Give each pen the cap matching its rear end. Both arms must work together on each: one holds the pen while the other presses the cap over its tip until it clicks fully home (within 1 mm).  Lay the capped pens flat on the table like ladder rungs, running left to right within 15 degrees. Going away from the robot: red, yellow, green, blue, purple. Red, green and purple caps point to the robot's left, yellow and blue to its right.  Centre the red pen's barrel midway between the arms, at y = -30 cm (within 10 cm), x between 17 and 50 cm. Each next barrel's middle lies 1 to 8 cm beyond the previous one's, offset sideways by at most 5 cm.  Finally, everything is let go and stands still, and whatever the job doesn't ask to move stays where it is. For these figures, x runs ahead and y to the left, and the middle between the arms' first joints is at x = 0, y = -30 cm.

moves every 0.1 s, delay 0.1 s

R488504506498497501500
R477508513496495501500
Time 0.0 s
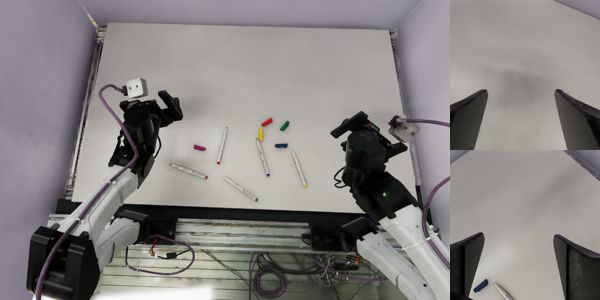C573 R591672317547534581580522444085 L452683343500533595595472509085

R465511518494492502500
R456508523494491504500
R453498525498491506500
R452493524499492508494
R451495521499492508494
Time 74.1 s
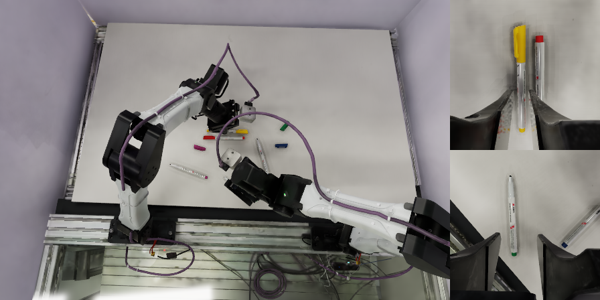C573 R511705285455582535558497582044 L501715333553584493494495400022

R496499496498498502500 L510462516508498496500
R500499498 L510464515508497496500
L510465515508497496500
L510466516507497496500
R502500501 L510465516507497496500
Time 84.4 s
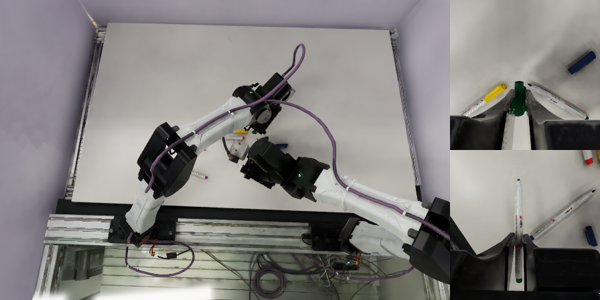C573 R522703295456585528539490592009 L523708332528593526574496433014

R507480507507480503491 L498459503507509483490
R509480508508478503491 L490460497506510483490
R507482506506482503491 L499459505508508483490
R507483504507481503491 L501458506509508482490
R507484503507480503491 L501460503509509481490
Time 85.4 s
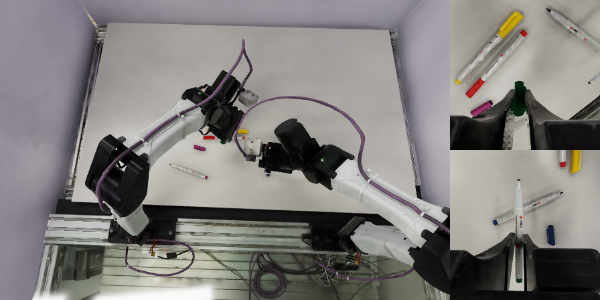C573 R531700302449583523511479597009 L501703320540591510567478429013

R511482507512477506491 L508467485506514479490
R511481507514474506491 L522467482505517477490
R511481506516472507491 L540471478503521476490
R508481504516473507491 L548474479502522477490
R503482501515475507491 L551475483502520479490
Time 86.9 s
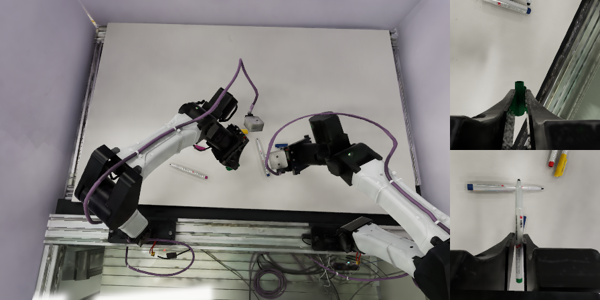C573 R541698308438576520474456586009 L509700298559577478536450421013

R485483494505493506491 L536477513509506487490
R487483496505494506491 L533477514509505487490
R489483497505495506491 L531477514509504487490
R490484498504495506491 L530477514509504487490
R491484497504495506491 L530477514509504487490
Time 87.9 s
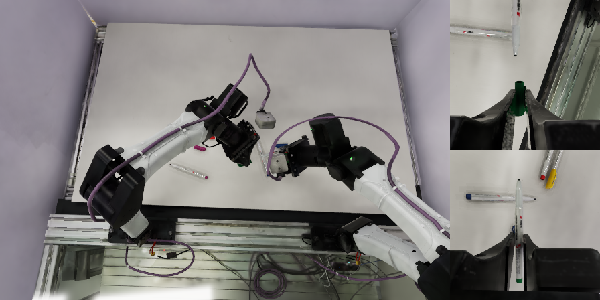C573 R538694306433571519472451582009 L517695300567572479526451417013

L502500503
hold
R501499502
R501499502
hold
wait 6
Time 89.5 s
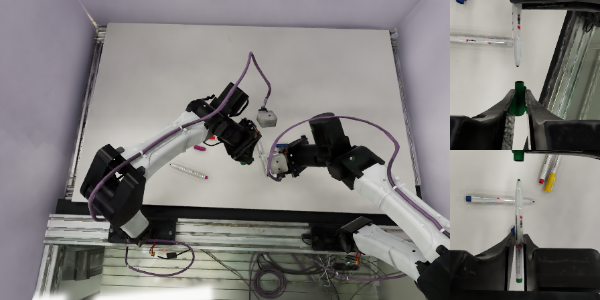C573 R537694306432571519471451582009 L518694301568571479525452416013

hold
R500499500
R499498499
R496498498
R494498497
R492499496
R490498496
R492498498
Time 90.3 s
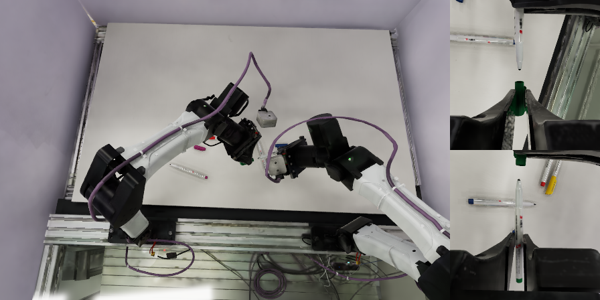C573 R535694305433572517470451582009 L518694301567571479525451416013

R494498501
R496497503
R497497504
R497497504
R497497504
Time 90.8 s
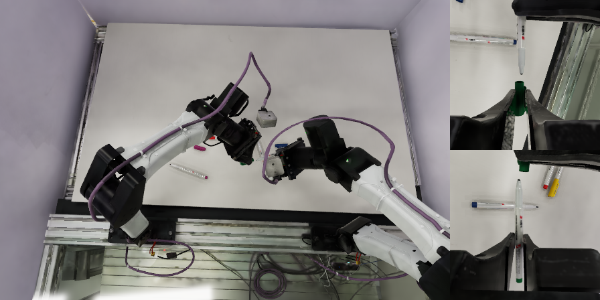C573 R535694304433572517470452583009 L518694301567571479525451416013

R497497503
R498497502
R499499501
R500499501
hold
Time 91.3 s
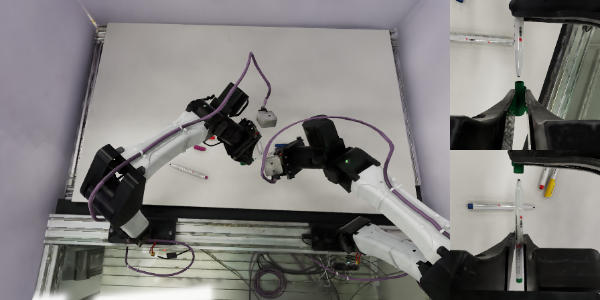C573 R534693305433571519471451582009 L518694301567571479525451416013

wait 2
R499500499
R498500498
R495500497
R493500496
R491500496
R489500495
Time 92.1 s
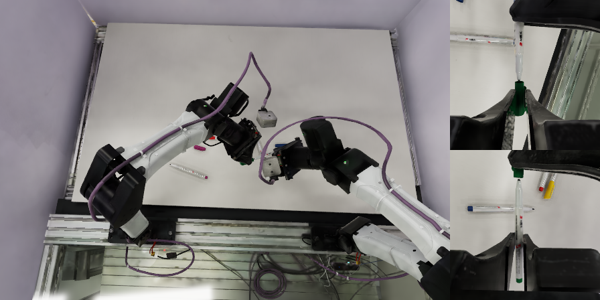C573 R533693304433572520471451582009 L518695301567571479526451417013

R486500494
R482500493
R475497490499497504491 L507496506504500497490
R468493487499494507491 L513491510507501493490
R465488485499490509491 L520486516510502490490
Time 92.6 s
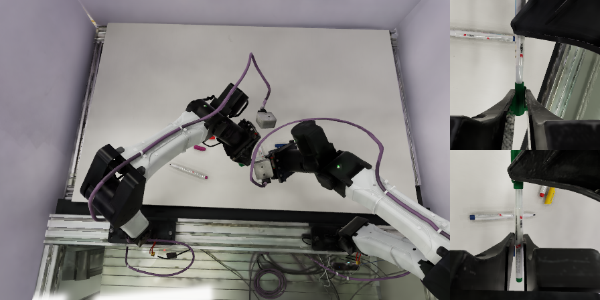C573 R527693302433571520471450582009 L518694300567571479526451417014

R467485483498489510491 L524483520513502488490
R465482482498487512491 L528479524515502486490
R460479479498484515491 L534475528517503483490
R462479479498484515491 L534475527517503483490
R463479479498484515491 L533475527517503483490
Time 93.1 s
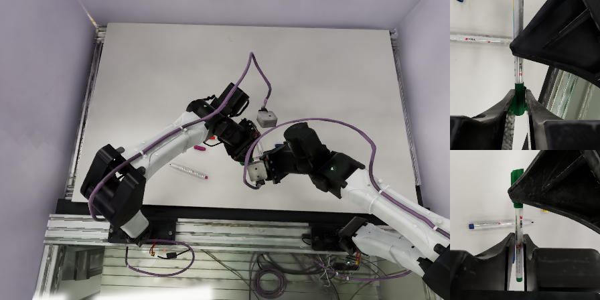C573 R525694302434572520471450582009 L518695301567571479526451417014

R463478479498484515491 L533474527517503483490
R463477479499484515491 L533473527517503483490
R463477479499484516491 L533473527517503483490
R463477479498484516491 L533473527517503483490
R463477479498484516491 L533473527517503483490
R463478479498484516491 L533473527517503483490
R463478479498484516491 L533473527517503483490
R463478479498484516491 L533473527517503483490
R472482484498487513491 L525479521513502487490
R479486487499490510491 L519484516511502490490
R484489490499492508491 L514487513508501492490
R484489490499492508491 L514488512508501492490
R488491492499494506491 L510491510506501494490
R492493494499495505491 L507493507505501495490
R494495495499497504491 L505495505504500496490
R497496496499497504491 L503496504503500498490
R499497498499498503491 L501498502502500499490
R501498499499499502491 L499499501501500499490
R503500500499500501491 L497501499500500500490
R504500500 L495502498500500501490
R504500499 L496502497
R503500499 L496502497
R503500499 L496502496
R503500499 L496502496
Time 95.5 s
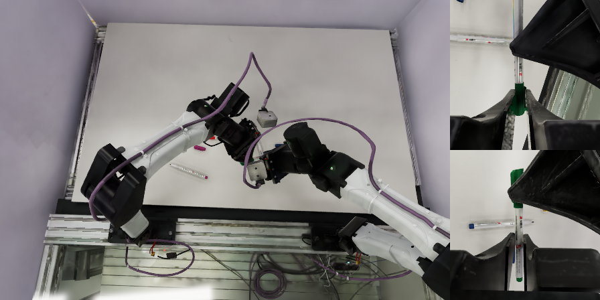C573 R525694302434572521471450582009 L518695301567571479526451417014

R503500499 L496502496
R503501498 L496502496
R502501498 L496502496
R502501498 L496502496
R502501498 L495502496
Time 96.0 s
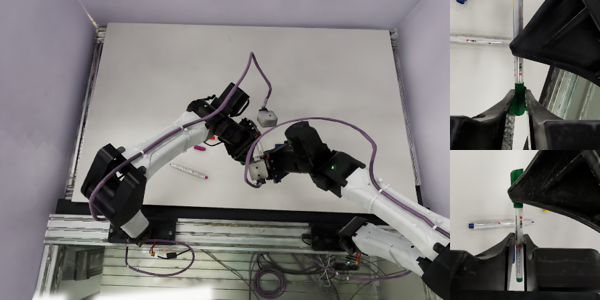C573 R526694303433572520471451582009 L519695301567571479526451416014

R502501498 L495502496
R502501498 L495503496
R502502498 L496503496
R502503499 L496504497
R502504500 L496504498
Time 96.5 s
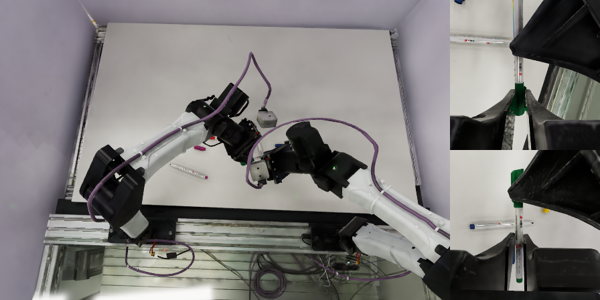C573 R526693302432571519471450582009 L518694300568571479525451416014

R502503501 L497504498
R502503501 L497503499
R502503501 L497503499
R502502501 L498502499
R502502501 L498502499
R502502502 L498502499
R502502501 L498502499
R501502501 L498501499
R501502501 L498501499
R501502501 L498501499
R501502501 L498501499
R501502501 L498501499
R501502501 L498501499
R501501501 L498501499
R501502501 L498501499
R499501500 L500500500500499501521
R498499499500500500491 L502499502500499500521
R498499499 L502498502500499499519
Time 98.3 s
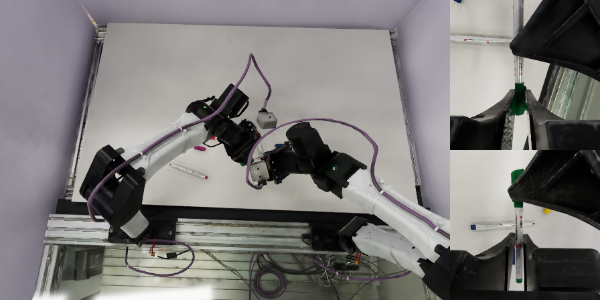C573 R527694303434572521472450582009 L515697299563575479529452417032

R495498496498498502491 L511491506502501493500
R494498495498497503491 L506480510504501490500
R493497494497497503491 L496472512505501489500
R492497493497497503491 L484469516507501489500
R492497493497496503491 L477465520510501487500
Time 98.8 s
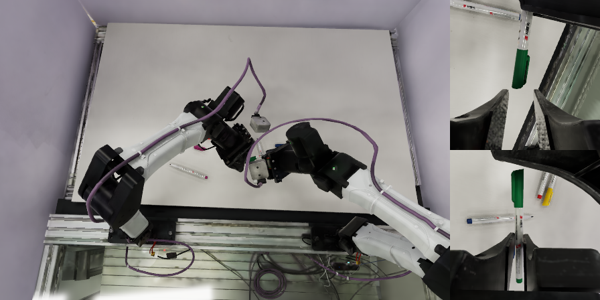C573 R528694303436573523472450582009 L508697299559578478534452419033

R492497494498497504491 L481468520510502487500
R487499501495498503491 L481477523512502487500
R483501509493500503491 L482484527513503488500
R480502518492502502491 L480489531515502488500
R474498528492505502491 L479489534517502489500
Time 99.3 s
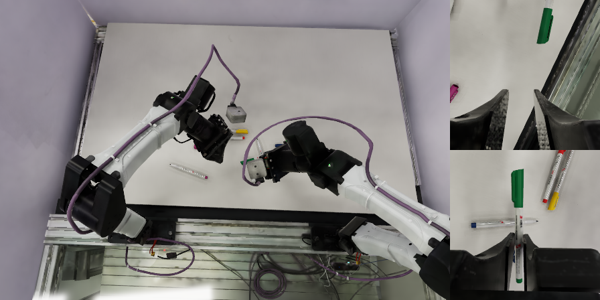C573 R525698304436575517471456585009 L493694305560579485537456418033

R470496534491507502491 L478489535519502489500
R468497538490508502491 L477489536520503490500
R478498527492507502491 L488488531518503490500
R480500526490507501491 L486489530518503491500
R479500526489507501491 L483491529519503492500
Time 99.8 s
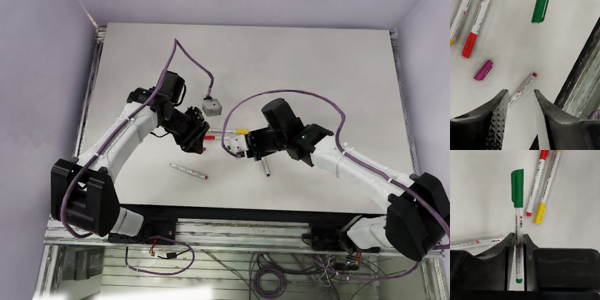C573 R516700316438577514478466591009 L480696312560580494539464415033

R472500535487508501491 L475491532520502493500
R479501527490507501491 L482490531518502493500
R482503524489507500491 L482490530519502494500
R482503524488508499491 L480491528520503495500
R476502533486509499491 L472493528520502495500
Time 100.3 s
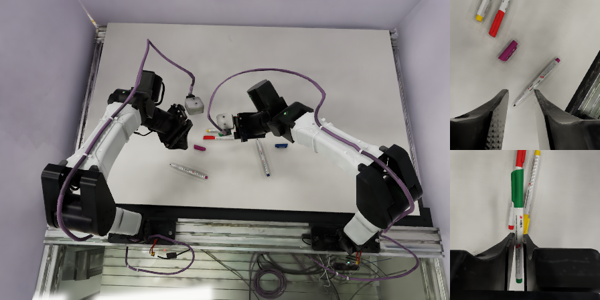C573 R508702328440579509486478596009 L468698315559581501541472413033

R482502525489507500491 L479490529519501495500
R487506521488507499491 L478491528520502496500
R488507518487507498491 L477492525520503497500
R480505527487508498491 L469493524521502498500
R485504521489507499491 L475491526520501497500
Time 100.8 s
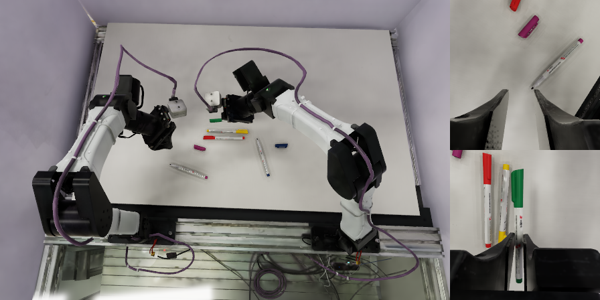C573 R499705341441581506495489599009 L454700317557582510544480412033

R493511511490505498491 L474492524520502499500
R499514504490504498491 L473492523520503500500
R495515508492504500491 L465494521521502501500
R495511508494503501491 L472492523520501500500
R498512504496502501491 L472493520520502501500
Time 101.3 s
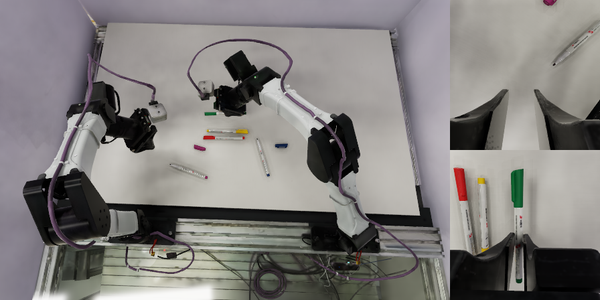C573 R497711346443582502500498600009 L441702317553583517547489412033

R499510501 L471493518520503502500
R497510502 L464494516521502504500
R497510502 L470493518519501503500
R498514501 L478493519519504503500
R499518499 L483493521518507503500
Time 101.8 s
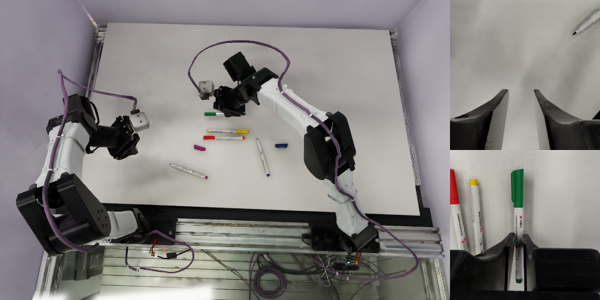C573 R497715347443582502501499600009 L428705314548584525549498413033

R500517499 L486493522518507503500
R499514499 L487492523517505502500
R499510500 L493491524515504501500
R499507500 L495489526514503500500
R500507500499500501514 L496489526514502500500
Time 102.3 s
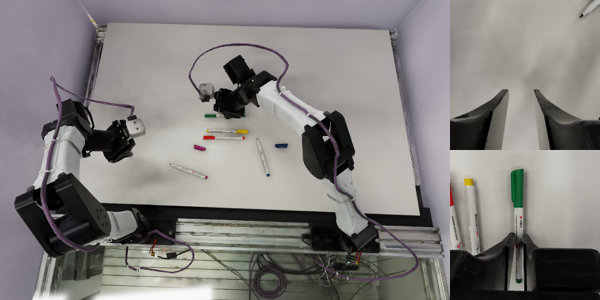C573 R497718347443582502501499600009 L425706313547584525543503410033

R500507499498500501513 L497488526514501499500
R500507499498500500512 L497488526513501499500
R500506499 L497488526513501499500
R501504499 L498488526513500499500
R501502500 L498489524512500498500
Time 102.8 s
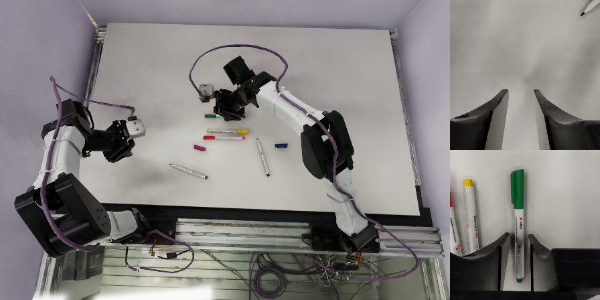C573 R496719347443582501501500600021 L425706314547584526542505409033

R501502500 L499489521510500498500
R500500500 L500490516508500498500
R500498500 L501493510505500498500
R501486500 L502497503
R501474499
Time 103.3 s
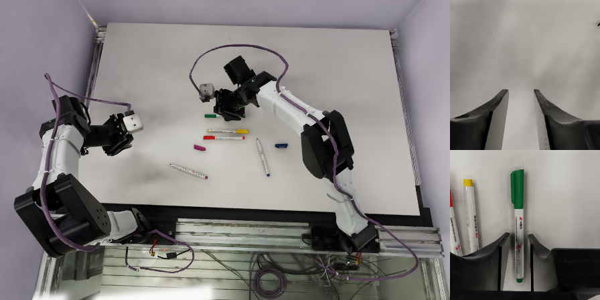C573 R496719347442582500501500600021 L424703320549580534542513410033

R499460497 L501501498
R496446496 L500501498
R495446495 L500501498
R489452484501502499500 L500501498
R483458471501504498500 L500501498
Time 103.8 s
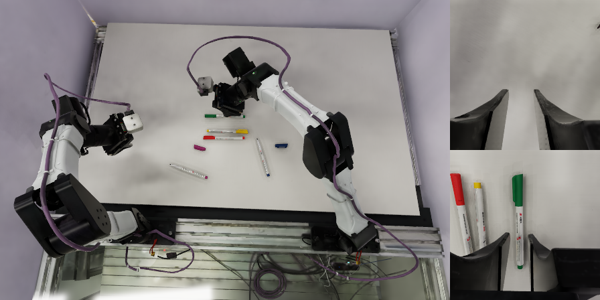C573 R496710347443582500503502600021 L425703320549580535542513410033

R483464472502504498500 L500501498
R478465468504505498508 L500501498
R479467467505507499508
R480472468505509499507
R476475467507510500506
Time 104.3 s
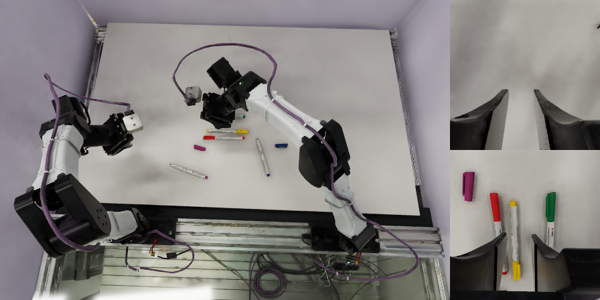C573 R488709333448585497507507600029 L425703320549580535542513410033

R473474468508510502505
R473474469508511502500
R473472470509512504505
R473471471509513505505
R475472470509513506500
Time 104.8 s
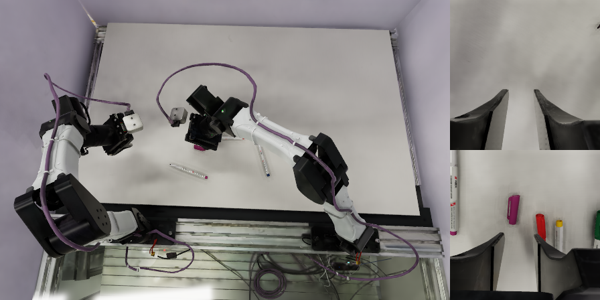C573 R479711317452588501515507599038 L425703320549580535542513410033

R476471471509513507505
R477470475509512508505
R480470480508511509500
R482469486508510509500
R485469493508509509500
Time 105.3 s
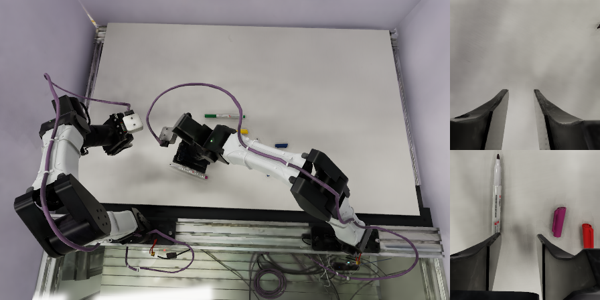C573 R473713303452587507524505597042 L425703320549580535542513410033

R487469495508508508500
R488469496508507508500
R489469496508506508500
R490468496507505508500
R490468496507504508500
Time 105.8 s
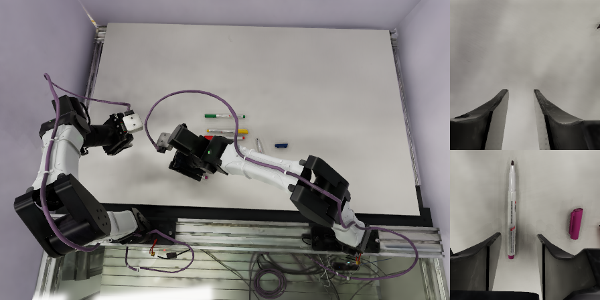C573 R471713299451587511530505595042 L425703320549580535542513410033

R490468497507504508500
R490469497507504507500
R490469498507503507500
R491469501507503507500
R493469503507502507500
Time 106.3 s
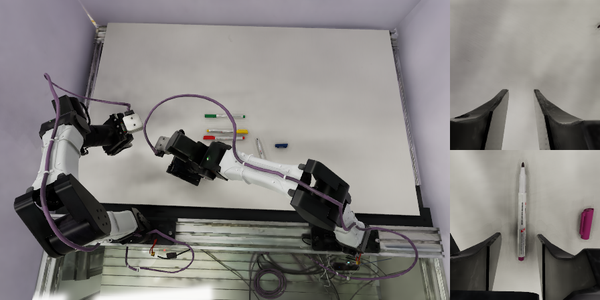C573 R469713297450586512532505595042 L424703320549580535542513410033

R494469505507502506500
R494469505507502506500
R494468505507502506500
R494470504507501506500
R495476503505501505500
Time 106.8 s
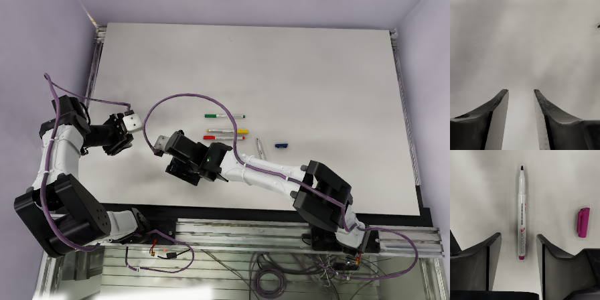C573 R469710297449585515533503594042 L424703320549580535542513410033

R497488502503500503500
hold
R501508500
R502509500
R502509500
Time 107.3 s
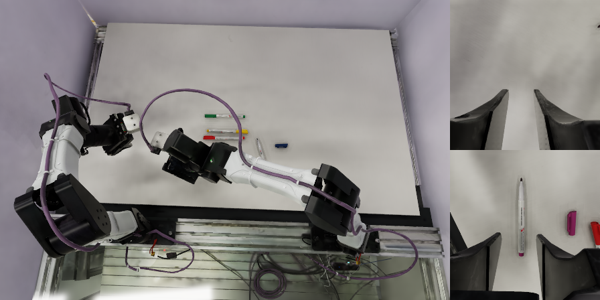C573 R467703298445581519534500594042 L425703320549580534542513410033

R502508500
R502508500
R501508500
R501508499
R501507500
R501506500
R501504500
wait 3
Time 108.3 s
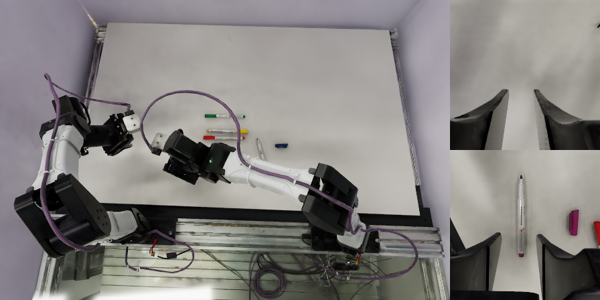C573 R468705298446582519534500594042 L425703320549580534542513410033

hold
R498507501
R496514501
R494525501500501500491
R493532502500501500491
R493531502500501501490
R492525502
R492514501501501503500
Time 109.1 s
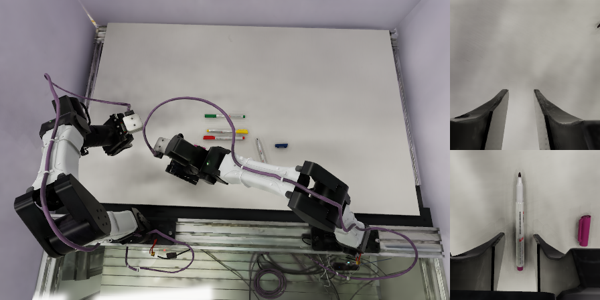C573 R467716298448584518534500594032 L425703320549580534542513410033

R492507502501501503500
R493503501501501503500
R495505500
R498506499
R501507498
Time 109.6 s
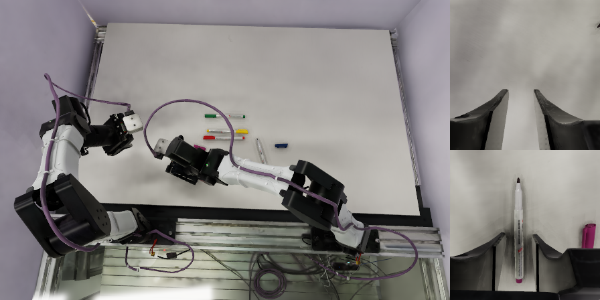C573 R466719299446582519534500594031 L425703320549580534542513410033

R503509497
R504510496
R506510496
R507510495499501497500
R508510495498501496469
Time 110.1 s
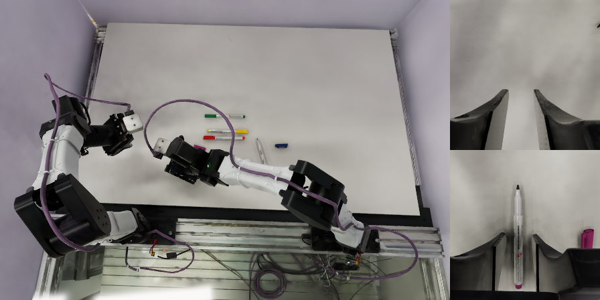C573 R464718300443580520534500594031 L425703320549580534542513410033

R509510494498501496469
R509510494498501496480
R509510494498501496492
R509510494498501496492
R509510494497501495492
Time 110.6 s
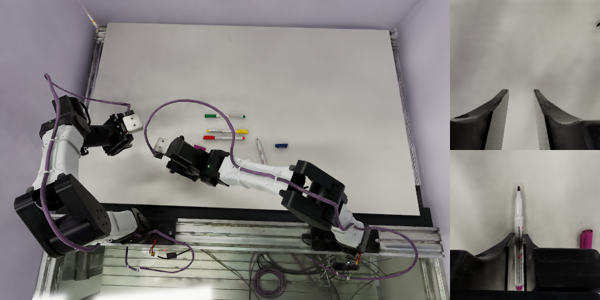C573 R464718300443579521534499594009 L425703320549580534542513410033

R509510494497501495492
R509510494497501495492
R509497494498500495492
R509485494498500495492
R510470496498501496492
R510455498498501496492
R506444501
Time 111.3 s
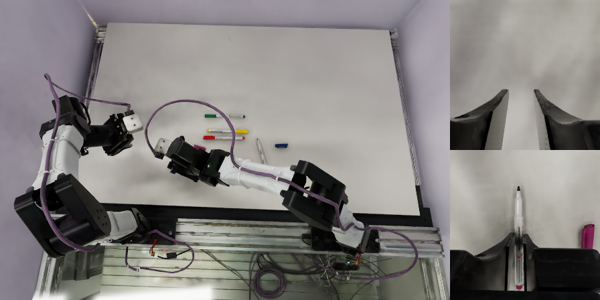C573 R468719298449584519535500594009 L425703320549580534542513410033

R506436513 L502500501500502500500
R505428525502501507492 L504500502
R499431526503501510492 L504500502
R493435527505500512492 L505500502500503500500
R497443530505499512492 L507500503499504500500
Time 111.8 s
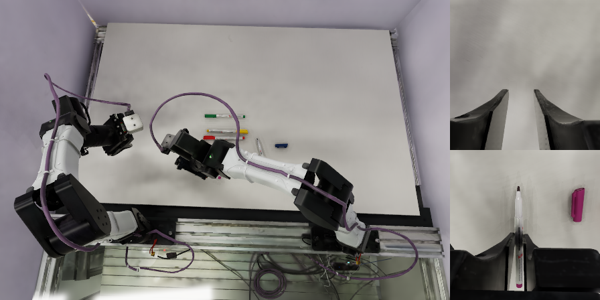C573 R476713300457589516538502592009 L425703320549580534542513410033

R505448532504498512492 L511500505499506500500
R511449538503498512492 L515501506499508500500
R517448544504499512492 L523501509498511500500
R522452543504499511492 L528502510498514500500
R524457537503498510492 L532502512497516500500
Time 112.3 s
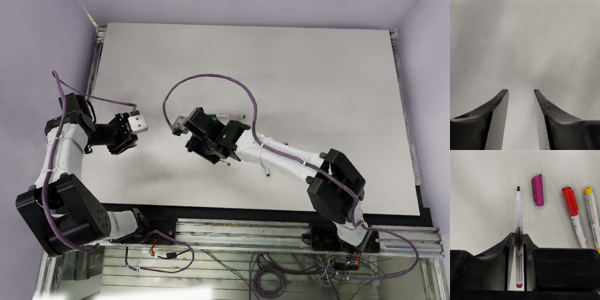C573 R484707310457589515542505591009 L429703320551580531536512408033

R513463524503496510492 L522500511498512501500
R514464522503496510492 L521499511499512501500
R516463523504496510492 L524499510499513501500
R523461527504497511492 L532500510498516501500
R516461526505497511492 L525500509498513501500
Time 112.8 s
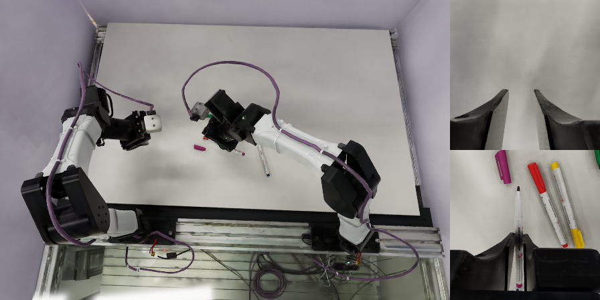C573 R497706318457590511543510590009 L441704322556581519519509402033

R518460527505498511492 L525500508498513501500
R519462524505497511492 L526500506498513501500
R524463524504497511492 L533500507498516502500
R522463520504495512492 L542501504498519501500
R515463517504494512492 L544501502497520502500
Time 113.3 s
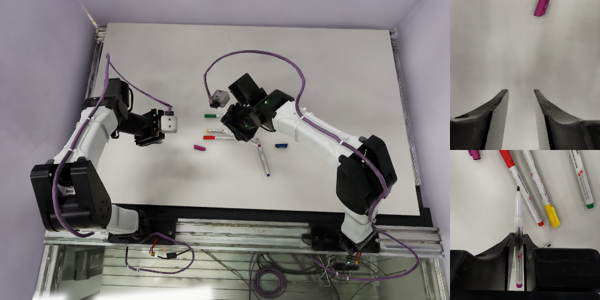C573 R510703325455589510547514587009 L453705323558581507502507400033

R504465510505493512492 L536501501498517501500
R495467505506492511492 L533501500498516502500
R493468505506493511492 L528501499498514502500
R493467507507495510492 L527500499498513502500
R494467508507496510492 L525501499498512501500
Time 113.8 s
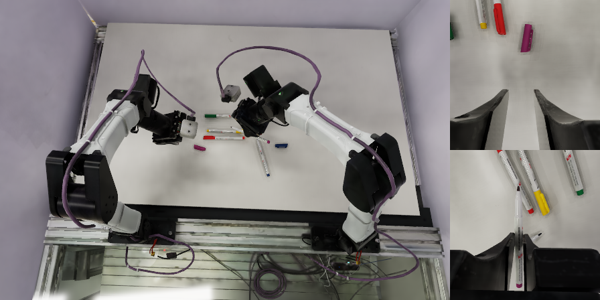C573 R513702325452588505543519588009 L466705321557582494483505402033

R494467509508496510492 L518501500499509501500
R493468510508496510492 L515501500499508501500
R493468510508497509492 L514500500499507501500
R492469510508497509492 L514500501499507501500
R492469510508497509492 L514500501499507501500
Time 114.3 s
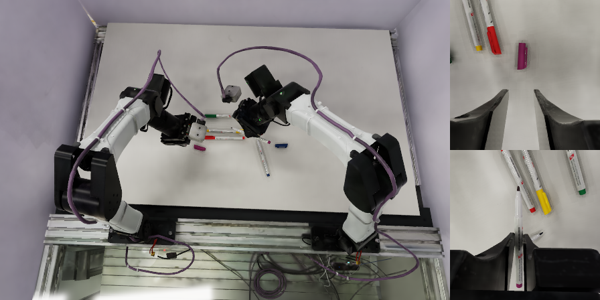C573 R514701325451587504542519589009 L471705319557582489476504403033

R492471510508497508492 L513500501499507501500
R493477510507498507492 L513500500499507501500
R493486509505499505492 L511500500500506501500
R493493508503500503492 L508500501500504501500
R495497507 L506500502500503501500
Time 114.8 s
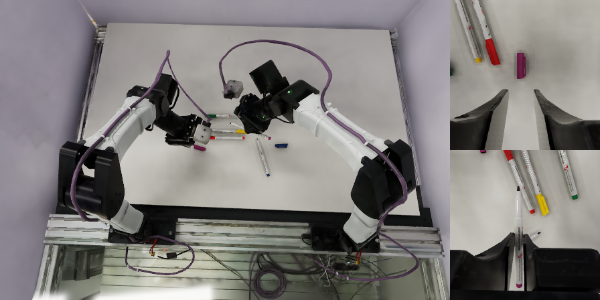C573 R513694326445583508539517591009 L474705318556582486471503404033

R496499505 L504500503500503501500
R498502503 L504500503500503501500
R500504500 L504500503500503501500
R500504500 L504500502
R501504500 L503501501
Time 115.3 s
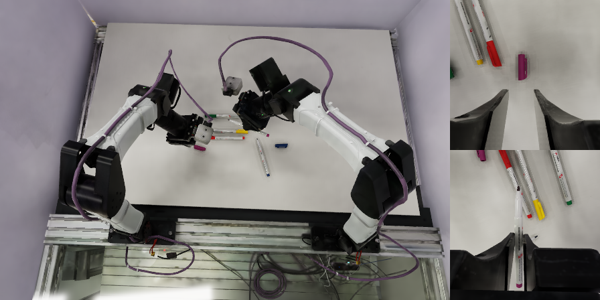C573 R512693328444582510538515591009 L475705319555582485470503405033

R501504500
R501504500
R501504499
R501504500
R501504500
R501504500
